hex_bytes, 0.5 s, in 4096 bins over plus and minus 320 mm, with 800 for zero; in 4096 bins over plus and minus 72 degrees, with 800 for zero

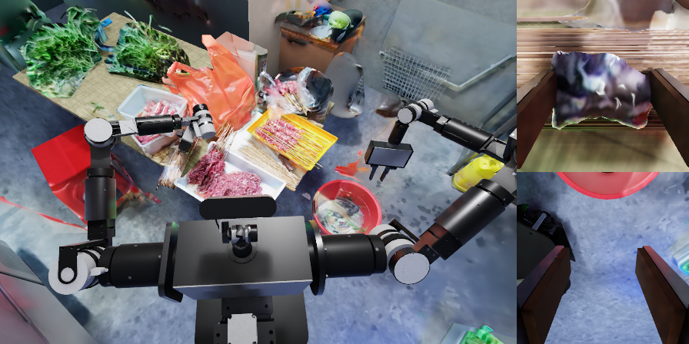R 474 956 542, -4 97 -26, 99 0 -13, 36. L -332 1004 733, -41 91 10, 24 0 97, 49. Camera 1048, 0 86 51, 100 0 0

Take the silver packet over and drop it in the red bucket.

80080080080080080082D8087F96DB7698029497D9
